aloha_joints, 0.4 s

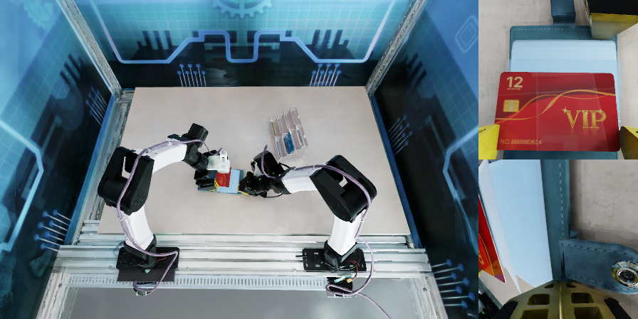R joints 39 105 44 7 -28 56, 248 2 12, 9 69 -72, -9 -71 -69, 0. L joints -24 105 63 -35 29 68, 296 91 40, -3 -51 -86, -100 8 -1, 84. Camera -159 -6 953, 50 1 -87, 1 -100 -1
[-0.411, 1.838, 1.095, -0.609, 0.504, 1.181, 0.90, 0.682, 1.840, 0.762, 0.118, -0.486, 0.972, 0.00]

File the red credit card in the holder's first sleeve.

[-0.412, 1.830, 1.106, -0.641, 0.491, 1.179, 0.79, 0.672, 1.772, 0.797, -0.018, -0.485, 0.959, 0.00]
